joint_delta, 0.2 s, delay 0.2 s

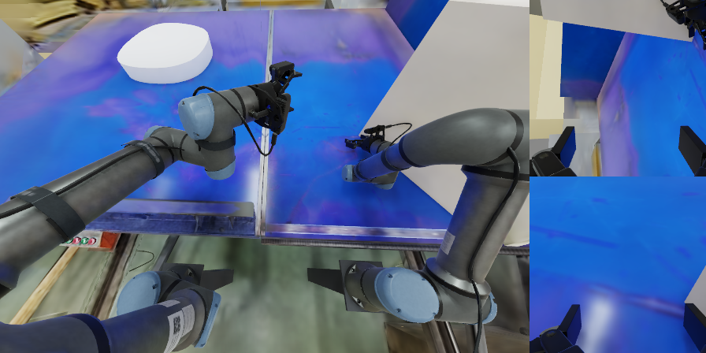R joints -92 -136 -117 37 105 -14, 681 -474 21, 80 18 -57, 25 -97 3, 87. L joints -104 -91 -115 6 60 92, 505 -84 438, 63 -72 -29, -29 14 -95, 87. Camera 70 1 749, 47 2 -88, -1 -100 -3

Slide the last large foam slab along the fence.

R495499510492499489501 L500500500500500500501
